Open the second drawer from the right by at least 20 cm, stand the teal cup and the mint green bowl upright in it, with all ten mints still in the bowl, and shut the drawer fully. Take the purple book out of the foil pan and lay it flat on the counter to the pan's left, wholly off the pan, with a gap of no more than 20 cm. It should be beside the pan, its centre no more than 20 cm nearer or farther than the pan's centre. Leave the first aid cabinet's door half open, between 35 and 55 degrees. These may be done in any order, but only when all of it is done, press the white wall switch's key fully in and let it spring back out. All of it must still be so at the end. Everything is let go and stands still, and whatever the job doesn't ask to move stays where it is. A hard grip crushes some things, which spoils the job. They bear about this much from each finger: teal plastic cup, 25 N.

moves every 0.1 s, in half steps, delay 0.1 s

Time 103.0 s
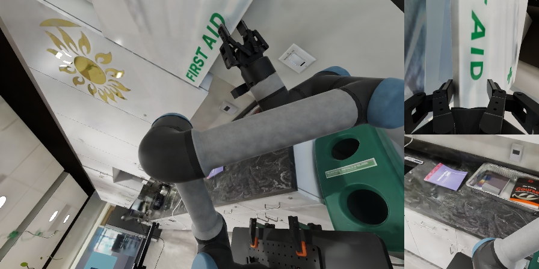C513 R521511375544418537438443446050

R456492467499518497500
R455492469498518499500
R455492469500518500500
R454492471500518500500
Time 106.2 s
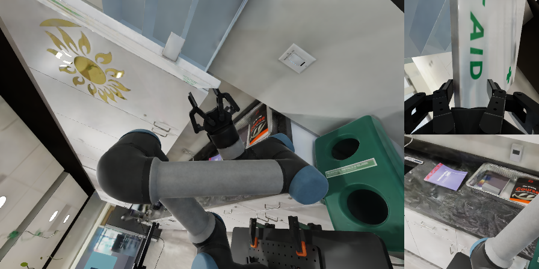C513 R480512356555417510419444483050

R481520497
R485518499
R487518498
R491518500
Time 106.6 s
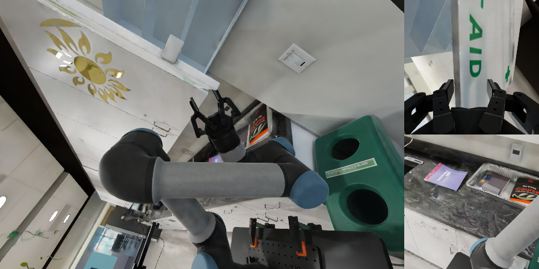C513 R478515356555417510419444483050

R493518501
R494516499
R494516499
R496514500
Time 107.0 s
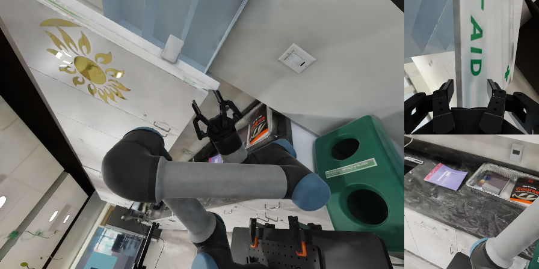C513 R478516356555417510419444483050

R496512500
R496512500
R496510500
R496510500
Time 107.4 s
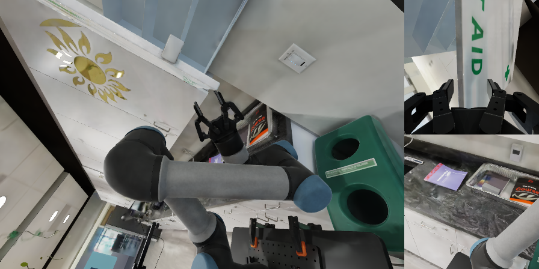C513 R477518356555417510419444483050

R496510500
R497510501
R497510501
R497510501
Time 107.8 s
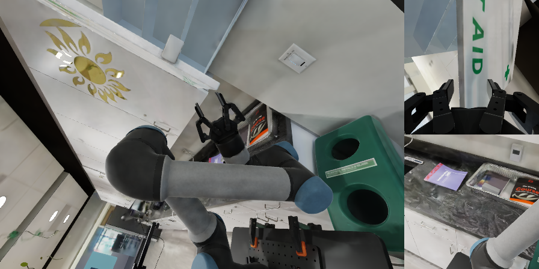C513 R477519356555417510419444483050

R496508500
R496508500
R496508500
R496508500
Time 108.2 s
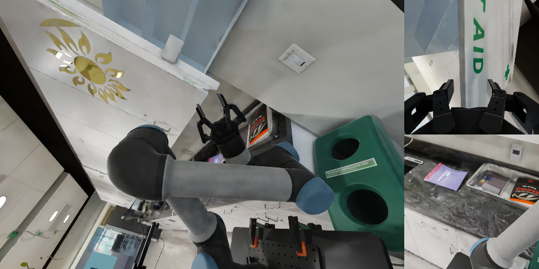C513 R477520356555417510419444483050

R497508501
R497506501
R497504501
hold
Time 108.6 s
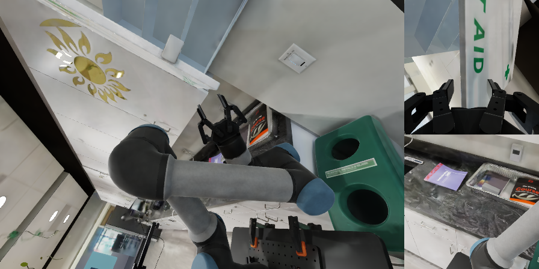C513 R477521356555417510419444483050

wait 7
R507502504499500502500
R525508512496498509500
R553518528493496519500
R583532550488494530500
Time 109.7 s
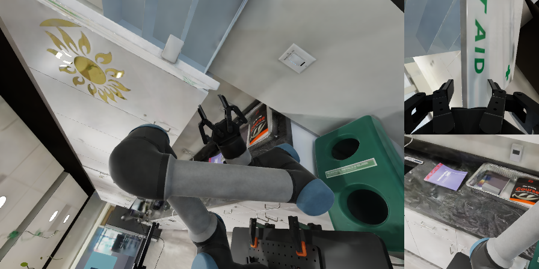C513 R478521356557418511420442483050

R614550572482490540500
R641570594480486550500
R661592613475482559500
R672616631472480566500
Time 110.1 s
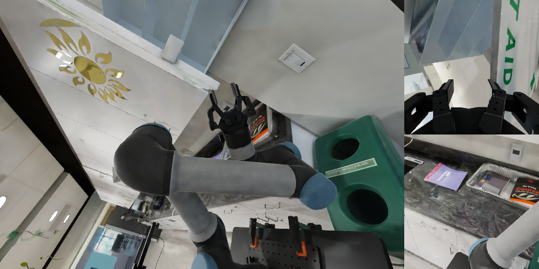C513 R495529367572433521435425485050

R673640646468476574500
R632614616474480557500
R625630622474478558500
R617646629472476562500
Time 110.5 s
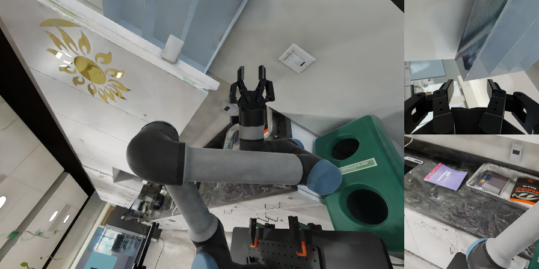C513 R511542381583455533456411489050

R615670642471474568500
R606690651469472572500
R579650617477478556500
R562652613476478553500
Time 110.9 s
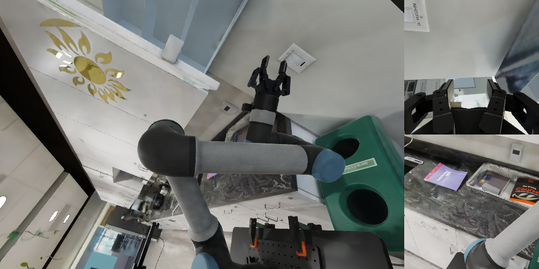C513 R525564399587486547485401499050

R548650606477478551500
R540652604477478551500
R530644597481480548500
R521624584483482543500
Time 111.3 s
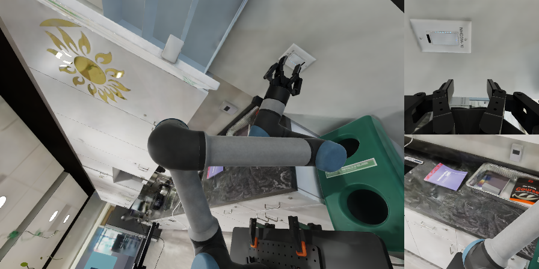C513 R530580410584507554504400506050

R512594562487486531500
R507562541492490521500
R504536524495494511500
R503518513497498505500
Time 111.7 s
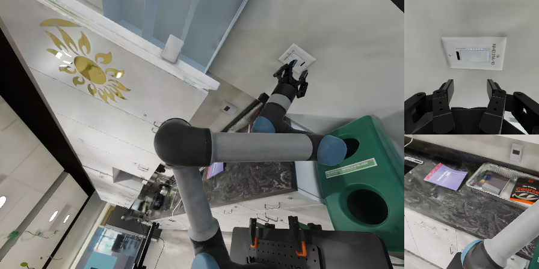C513 R532591417579520557516402512050

R502508505
R503504504
hold
hold
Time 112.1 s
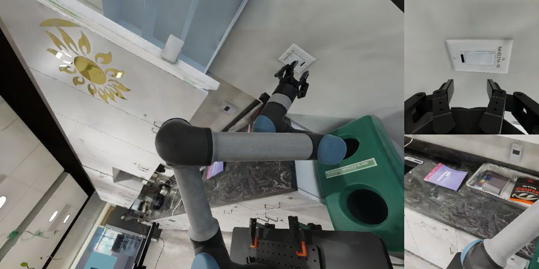C513 R532592417579521557517402512050

hold
hold
hold
hold
R503502508500500500480
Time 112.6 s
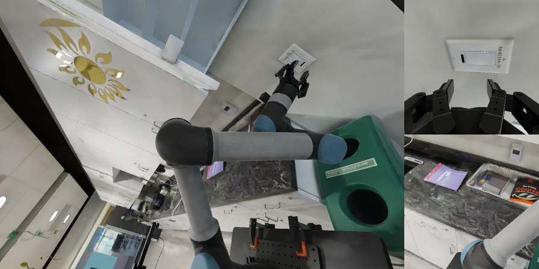C513 R532592418579521557517402513050

R505506516500500500480
R505508516500500500480
R507510521
R509510522502500501489
